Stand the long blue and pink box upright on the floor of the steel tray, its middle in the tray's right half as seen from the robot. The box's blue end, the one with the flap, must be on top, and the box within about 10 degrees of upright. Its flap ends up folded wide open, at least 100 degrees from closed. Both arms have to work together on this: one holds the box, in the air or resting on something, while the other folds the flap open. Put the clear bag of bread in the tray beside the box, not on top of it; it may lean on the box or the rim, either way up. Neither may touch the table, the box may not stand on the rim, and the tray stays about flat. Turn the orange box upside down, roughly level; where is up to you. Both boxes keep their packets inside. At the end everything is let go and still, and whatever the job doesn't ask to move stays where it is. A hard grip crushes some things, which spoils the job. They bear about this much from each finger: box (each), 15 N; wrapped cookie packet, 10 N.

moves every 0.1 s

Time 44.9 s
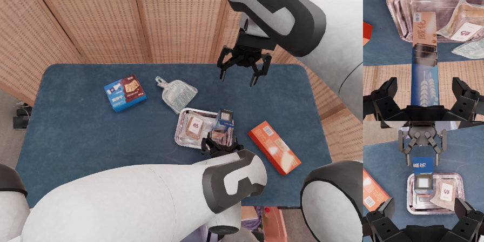C570 R548634328489587451402500521084e564558244 L542670298517552584402500520079e458549229

hold
hold
hold
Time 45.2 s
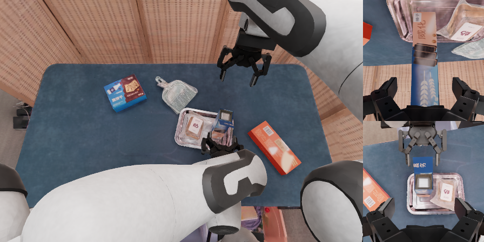C570 R548634328489587451402500521084e564558244 L542670298517552584402500520079e458549229

done
